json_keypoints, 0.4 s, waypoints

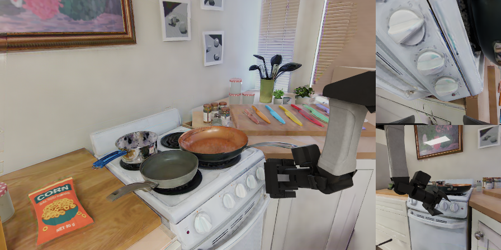R 436 -227 -28, 84 -24 -48, 35 -43 83, 74. Camera 150 441 438, 71 -62 -34, -68 -73 -7
{"arm": {"points": [335.1, -198.5, 29.9, 419.6, -207.0, -67.0, 452.8, -247.5, 11.1]}}

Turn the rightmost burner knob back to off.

{"arm": {"points": [331.5, -160.0, 44.1, 426.3, -162.1, -43.0, 451.7, -205.5, 35.8]}}
